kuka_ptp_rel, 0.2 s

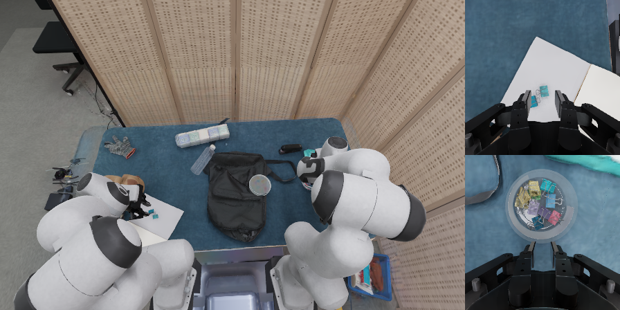R joints -69 0 47 -153 -12 151 -59, 372 -410 93, -7 -8 -99, 5 -100 7, 21. L joints 14 -20 27 -169 -11 138 90, 248 382 115, 2 -34 -94, -100 -5 0, 34. Camera -96 2 1160, 51 0 -86, 0 -100 0

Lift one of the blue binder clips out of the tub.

R: PTP_REL {A1 2.17, A2 6.42, A3 0.02, A4 7.06, A5 -10.64, A6 -6.59, A7 10.94}
